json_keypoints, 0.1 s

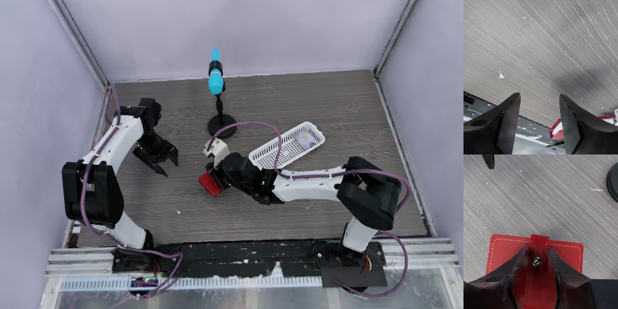R 240 90 115, 60 66 -44, 75 -66 2, 20. L 261 239 109, 3 -2 -100, 76 -65 3, 44. Camera -196 -2 953, 51 4 -86, -1 -100 -5
{"right": {"points": [167.7, 10.7, 167.7, 225.3, 103.7, 114.4, 255.2, 77.1, 115.4]}, "left": {"points": [257.9, 241.2, 228.9, 285.4, 218.4, 109.9, 236.4, 259.8, 108.0]}}

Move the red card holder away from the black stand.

{"right": {"points": [157.3, 43.5, 153.1, 217.4, 135.0, 102.8, 233.2, 122.5, 103.0]}, "left": {"points": [253.7, 241.6, 227.9, 276.5, 219.9, 107.8, 228.1, 261.1, 108.0]}}
